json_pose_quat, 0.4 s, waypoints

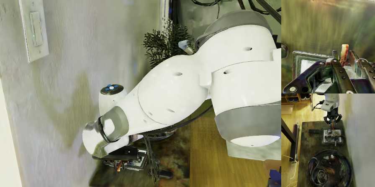R 625 -262 37, 3 -26 -97, 99 13 -1, 24. Camera 405 508 622, 17 -92 -36, -98 -18 0
{"arm": {"position": [0.625, -0.262, 0.037], "rotation": [0.098, 0.654, 0.745, -0.089], "gripper": 0.024}}

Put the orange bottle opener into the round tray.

{"arm": {"position": [0.626, -0.261, 0.037], "rotation": [0.098, 0.652, 0.747, -0.088], "gripper": 0.000}}
